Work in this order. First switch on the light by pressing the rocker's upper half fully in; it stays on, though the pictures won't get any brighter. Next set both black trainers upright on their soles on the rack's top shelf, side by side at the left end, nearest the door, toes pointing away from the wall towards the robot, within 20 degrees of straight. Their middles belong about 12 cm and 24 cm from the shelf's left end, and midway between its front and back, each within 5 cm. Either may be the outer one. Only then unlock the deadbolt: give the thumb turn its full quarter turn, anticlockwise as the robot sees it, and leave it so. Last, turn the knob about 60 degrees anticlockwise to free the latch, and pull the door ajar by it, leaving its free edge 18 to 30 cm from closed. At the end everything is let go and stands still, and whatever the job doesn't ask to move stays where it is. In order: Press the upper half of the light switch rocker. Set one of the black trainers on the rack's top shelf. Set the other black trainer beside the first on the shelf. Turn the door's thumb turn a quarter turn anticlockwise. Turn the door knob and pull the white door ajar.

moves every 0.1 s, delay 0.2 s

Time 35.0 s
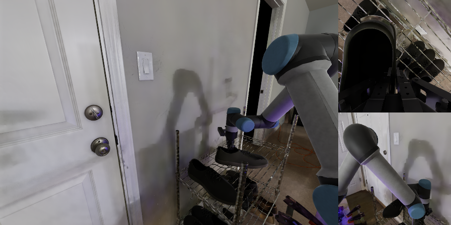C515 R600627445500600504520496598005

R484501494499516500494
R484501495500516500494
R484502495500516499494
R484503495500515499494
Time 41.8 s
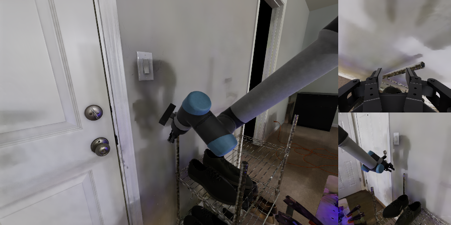C515 R502566391475566571548445569041

R501502500
R501502500
R501502500
R501502500
R501502500
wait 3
R491496500501499501500
R466482496506497507500
R433462488513495515500
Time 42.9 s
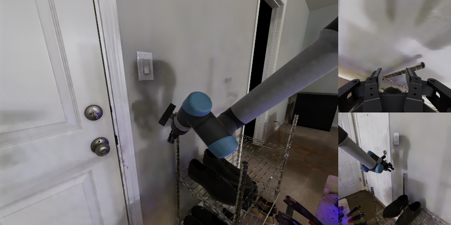C515 R502566391475566571549445568041

R406445474519493523500
R394436456520492529500
R396435438519491534500
R408441424516491535500
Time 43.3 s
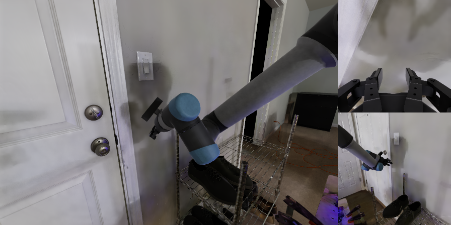C515 R473549383456542579557445561041

R428451421512492533500
R450465429508493527500
R472480452504496518500
R488492478502498508500
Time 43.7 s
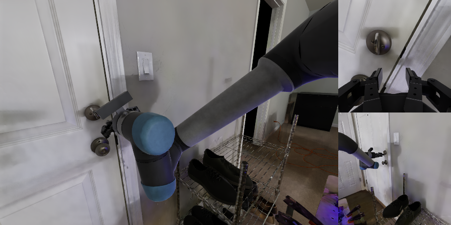C515 R445531357438506578571461559041

R497498494
hold
hold
hold
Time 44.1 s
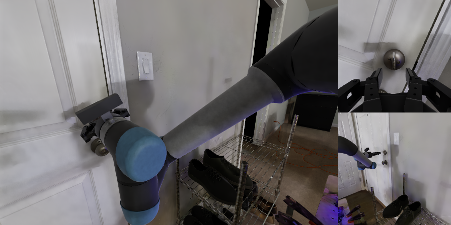C515 R442529351436500577572465560041

hold
R496499504500500500484
R493500507500500500484
R490500510500500500485
R490500511
R490500512
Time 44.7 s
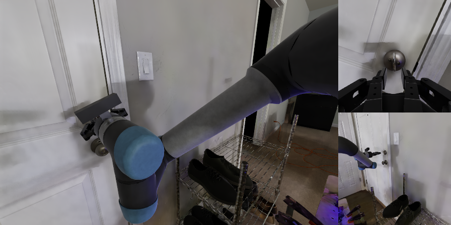C515 R440529353436500577572465560025

R490501513
R491501513
R490501513
R491501512
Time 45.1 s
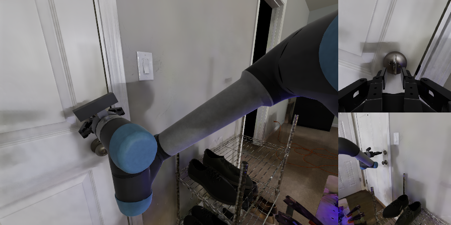C515 R437529357436500577572465560025

R490501513
R491501513
R490501513
R493502511
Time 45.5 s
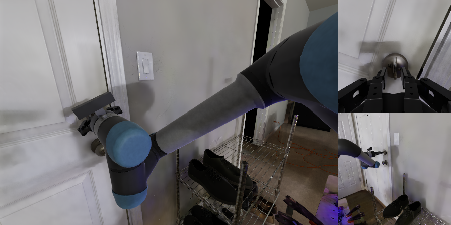C515 R434528360436500577572465560025

R494502509
R497502505500501500475
R498501503500501500475
R500501502500500500475
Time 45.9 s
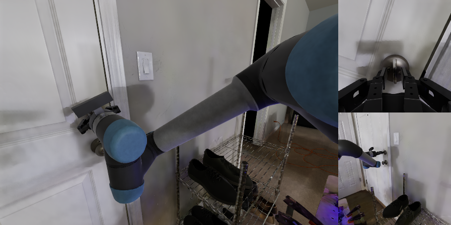C515 R431528363436500577572465560024

R500501501500500500490
R500500500500500500493
R500500500500500500493
R498498500500500500493
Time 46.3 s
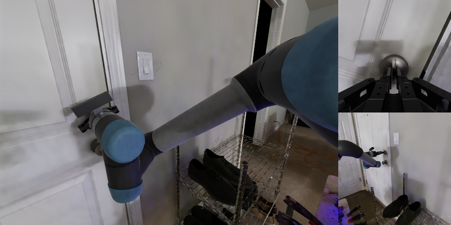C515 R432528363437499578573465559007

R500499498
R501500499
hold
R500499499
